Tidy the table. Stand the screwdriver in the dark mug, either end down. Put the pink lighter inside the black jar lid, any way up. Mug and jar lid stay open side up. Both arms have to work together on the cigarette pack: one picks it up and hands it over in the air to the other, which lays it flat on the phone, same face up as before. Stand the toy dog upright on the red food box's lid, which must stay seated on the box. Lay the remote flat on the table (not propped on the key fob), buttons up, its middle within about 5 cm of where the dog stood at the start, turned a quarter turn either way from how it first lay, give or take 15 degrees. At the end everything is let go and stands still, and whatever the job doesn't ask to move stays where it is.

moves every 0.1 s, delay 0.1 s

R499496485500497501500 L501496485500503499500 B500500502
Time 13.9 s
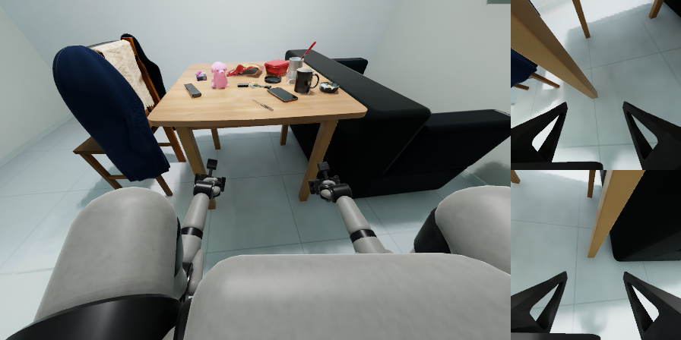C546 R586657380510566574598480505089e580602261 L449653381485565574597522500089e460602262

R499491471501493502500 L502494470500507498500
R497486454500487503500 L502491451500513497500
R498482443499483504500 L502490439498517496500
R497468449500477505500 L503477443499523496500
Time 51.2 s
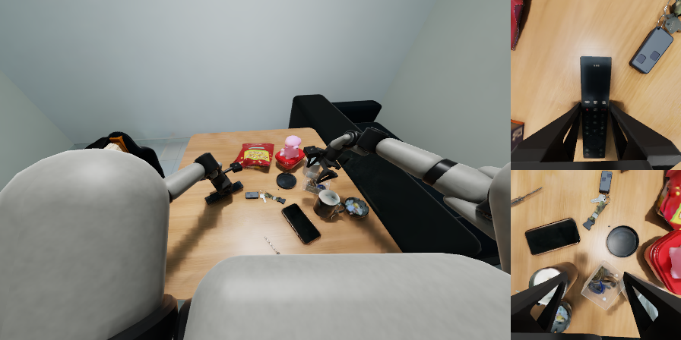C545 R558622363459591493482500598089e608557282 L467650364523596516557500418052e430571282

L499502499
L499502499
L499502498
L499501498
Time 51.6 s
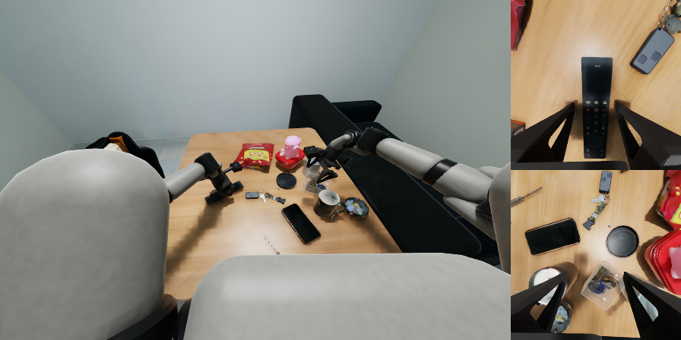C545 R558622363459591493482500598089e608557282 L467650365522596516557500418065e430571282

R498500494500494498495 L498486498
R495500489500487497495 L497471497
R490499480501478496488 L494458498505495493515
R487496476503474496491e502486501 L490453500510489487515
R484495469503471495488e503483499 L485457497512486486517
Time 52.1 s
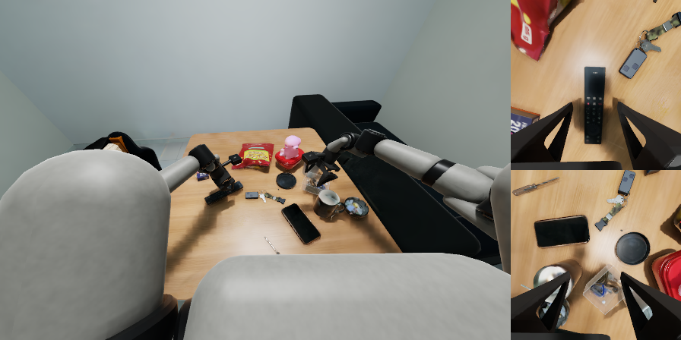C545 R555624357466593484461501592078e608556282 L468636366529593524560502420075e426569278

R483493468504471495493 L487466489510487486510
R483492466505471496489 L493476490508490489508
R482495462505471496493 L495485492506492492500
R482497460505471496490 L500496493502496495500
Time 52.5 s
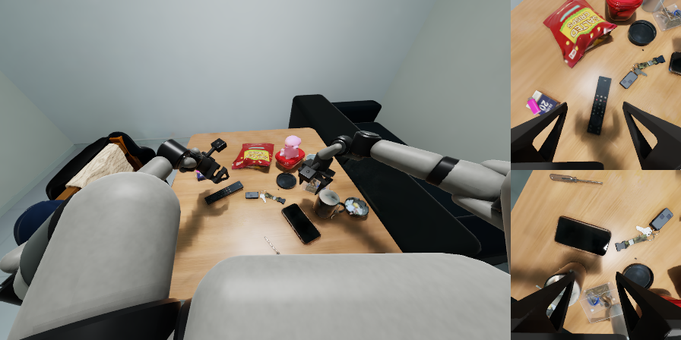C545 R548622343479595478427500569063e609552281 L464620366539581544573502432089e419573266

R481497460505471497494e501484499 L500501495
R481497460505471498491e500484500 L500501498
R480495464506471499495
R478496465507471499492
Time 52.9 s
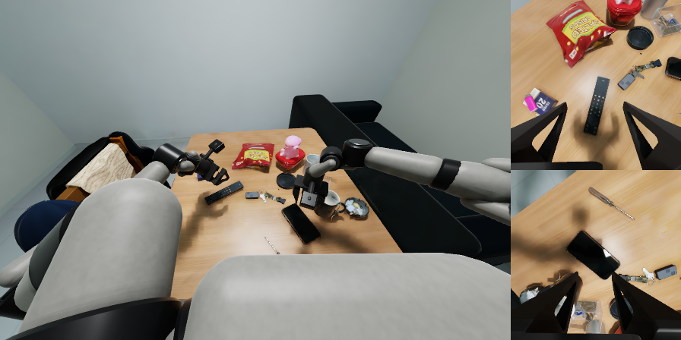C545 R541623325493597478406501533051e610548280 L464620364540579546575501434090e419576263

R478500460506470500495
R479503460506470500493e496497503
R478505461506471501500e494498505
R477505465506470503494
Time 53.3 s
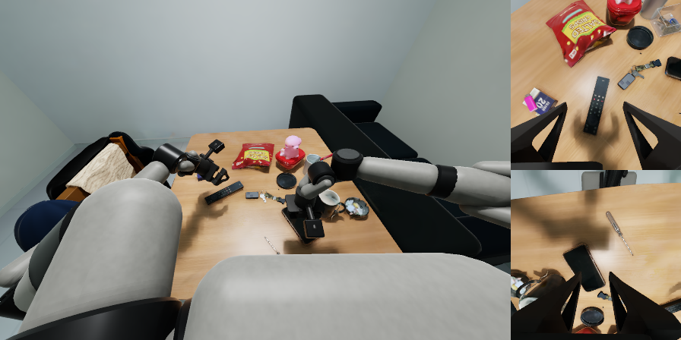C545 R534625309503599485400502492042e609548281 L464620364540579546575501434090e419576263

R477506468506470503500
R479512469504472503500
R481515471503474504500e489512507
R486515480503480504500e491509506
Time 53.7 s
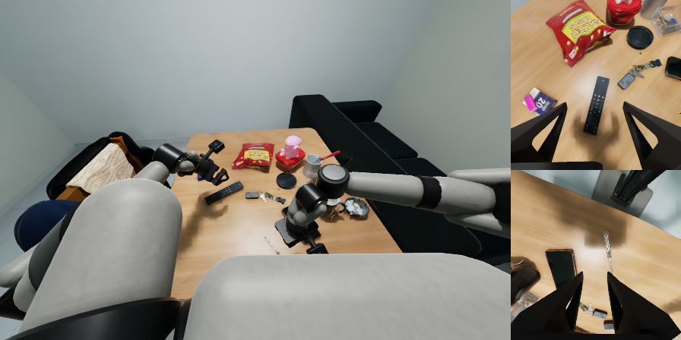C545 R528629297505600495412502453038e606552283 L464620364540579546575500434090e419576263

R490513487502484503500
R495507497501492502500
R496502495499497501500
R497499497
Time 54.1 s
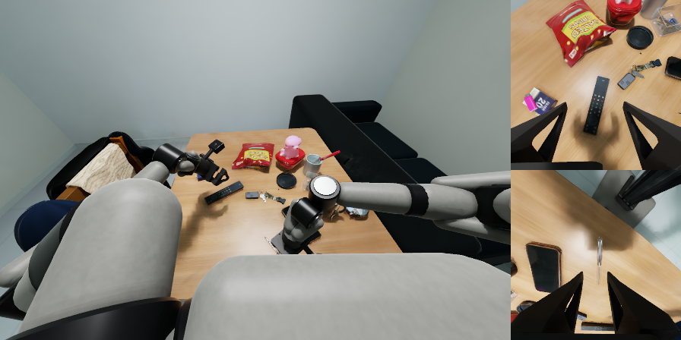C545 R525634293503600498421501438038e603555284 L464620364540579546575500434090e419576263

R498499498
R499499498
R499499499
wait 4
R499513498
R499528496
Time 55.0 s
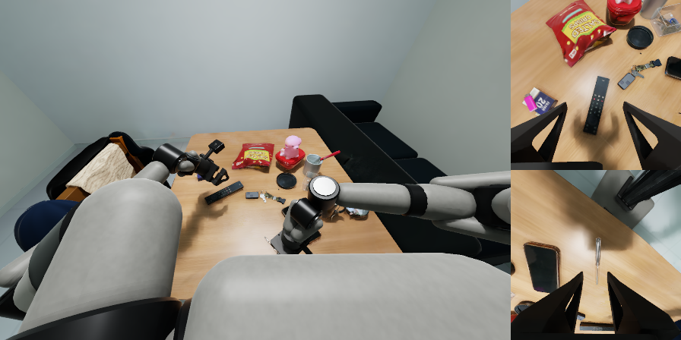C545 R524634293502600498422501438038e603557284 L464620364540579546575500434090e419576263

R499535494
R498531494499501501500
R497524497
R498519498
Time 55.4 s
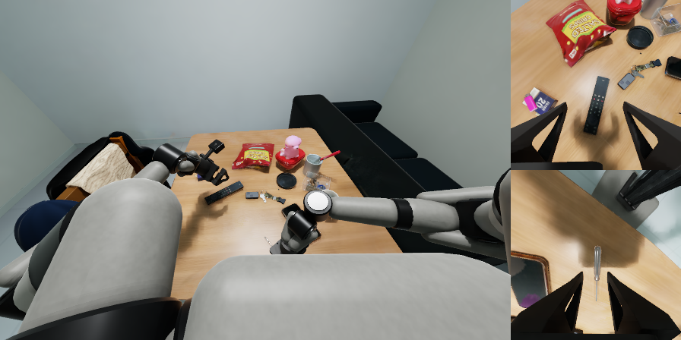C545 R524647291503600498422501438038e601564282 L464620364540579546575500434090e419576263

R498512500
R498509501
R498504501500500501462
R499501501500500501462
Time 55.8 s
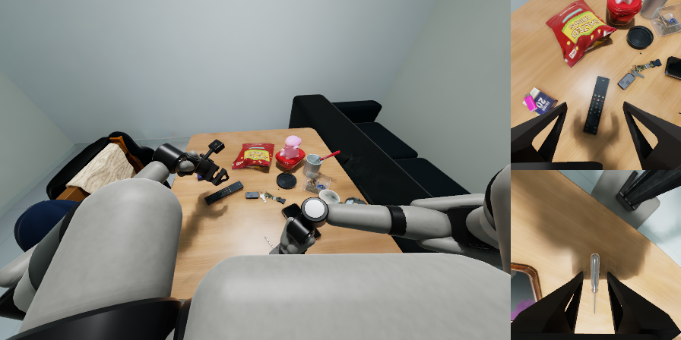C545 R524652290502600498421500438030e600567281 L464620364540579546575500434090e419576263

R499499502500500500477
R500499502500500500488
R500499503500501500488
R500499502500501500488
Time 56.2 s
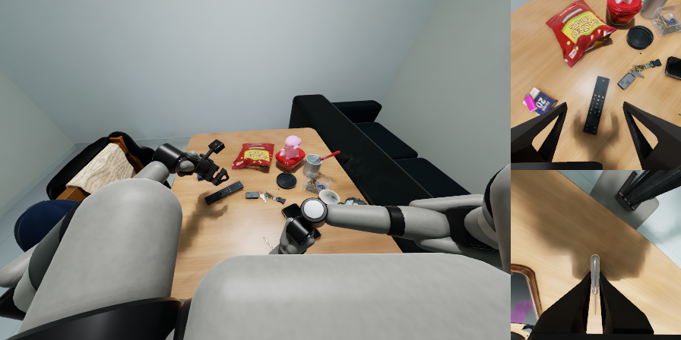C545 R524653290502600497422500438012e600567281 L464620364540579546575500434090e419576263

R501490503
R500480501
R503477505498507498490
R505480508494513497490
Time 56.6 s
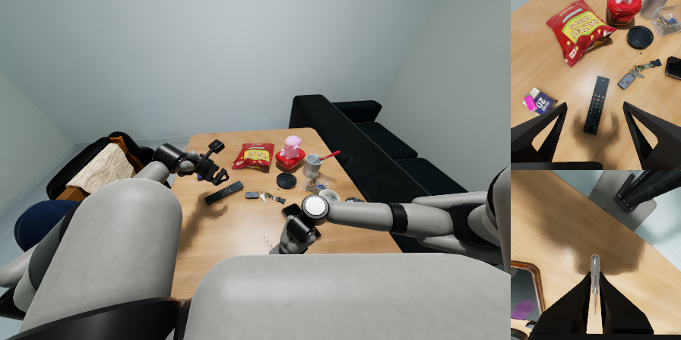C545 R524649289502600495421499439012e601565282 L464620364540579546575500434090e419576263

R510481515491519495490
R513479518488523494490
R516477521487524495490
R516475522487524496490
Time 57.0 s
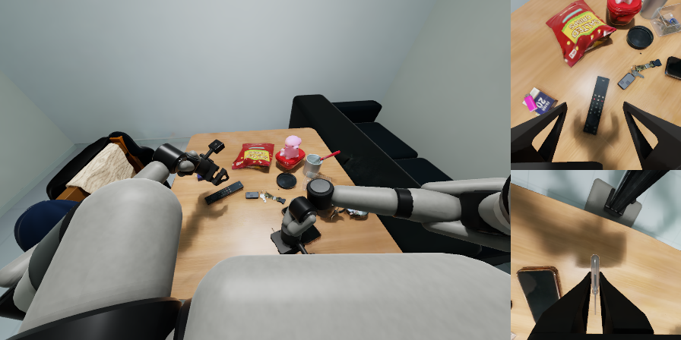C545 R526640293504597478408495462012e602559284 L464620364540579546575500434090e419576263

R518475523487525497490
R518475523487525498490
R520475524486525499490e506472501
R519475523486524500490e505473500
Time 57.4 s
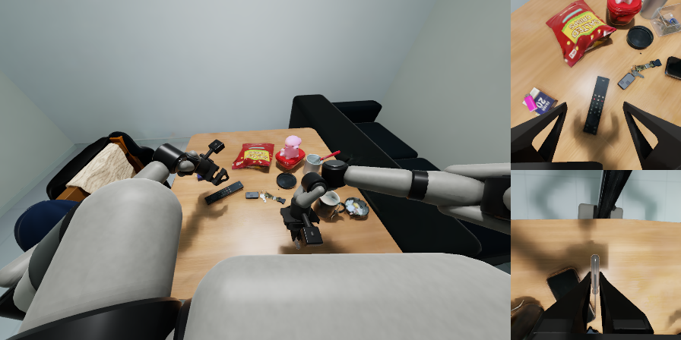C545 R532630302495591458400493497012e605551285 L464620364540579546575500434090e419576263

R518474525487525501490
R517474523487525503490
R519476524487525504490
R520476524487525504490
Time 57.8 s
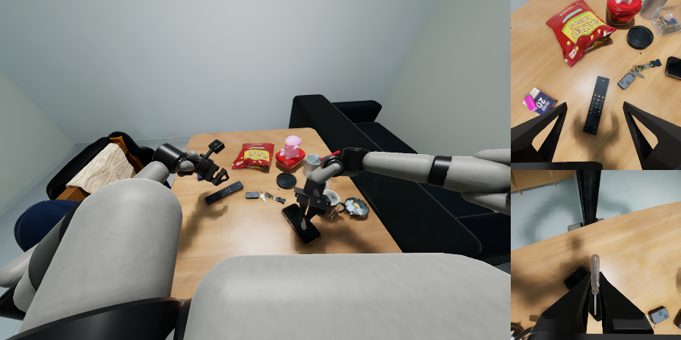C545 R538620311474580446406492532012e607543283 L464620364540579546575500434090e419576263

R519477523487524505490
R519477523488524507490
R519479523489525508490e506488491
R519481521489525508490e506489491
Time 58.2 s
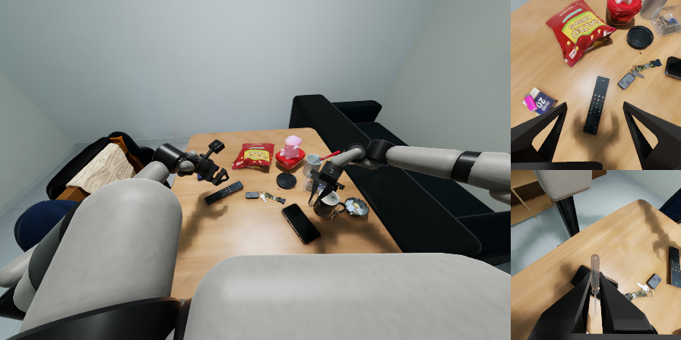C545 R544609321448567446423491563012e610539280 L464620364540579546575500434090e419576263

R518483520489525509490
R517483522490525511490
R517487522492525511490
R517490519492526512490
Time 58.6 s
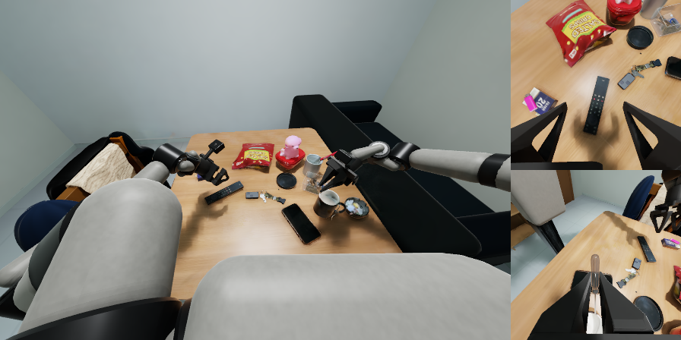C545 R550602330423550460450492586012e613537276 L464620364540579546575500434090e419576263

R515492517493524511490
R515496515494522510490
R512499510496517508490
R509502506497513507490
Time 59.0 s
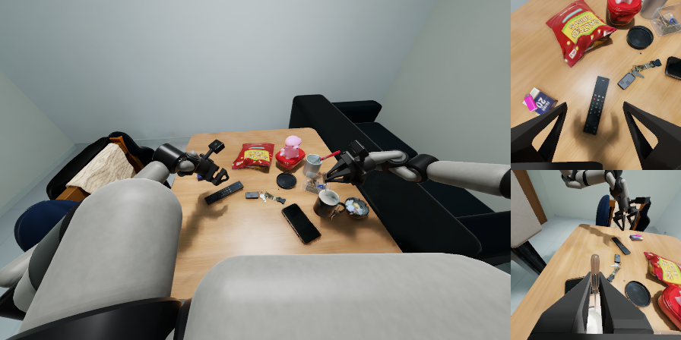C545 R556599337408535484481494598012e615537271 L464620364540579546575500434090e419576263

R504502502498507504490
R501501499499502502490
hold
hold
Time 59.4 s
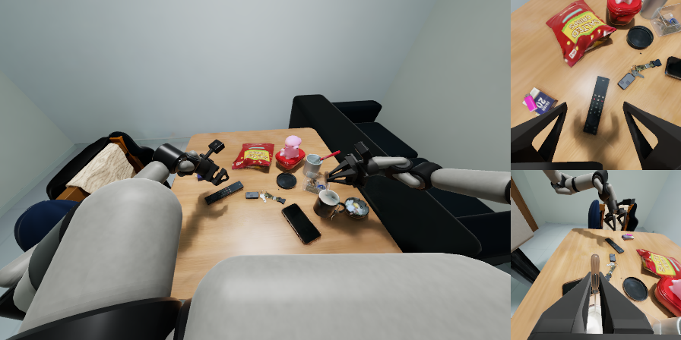C545 R557599338405530491489495599012e616537270 L464620364540579546575500434090e419576263

hold
hold
R505514501
R509529502
R511541502
